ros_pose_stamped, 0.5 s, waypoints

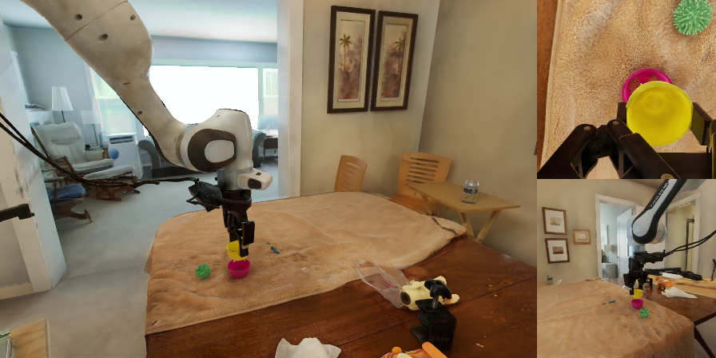R 540 55 88, 0 0 -100, 18 98 0, 60. Camera 202 -455 441, 63 73 -27, 75 -66 -1
pose: {position: {x: 0.5399, y: 0.0555, z: 0.0884}, orientation: {x: -0.089, y: -0.996, z: 0.002, w: 0.001}}
gripper: {position: 0.0599}

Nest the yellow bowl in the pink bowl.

pose: {position: {x: 0.5392, y: 0.0533, z: 0.0893}, orientation: {x: -0.085, y: -0.996, z: 0.001, w: 0.000}}
gripper: {position: 0.0200}
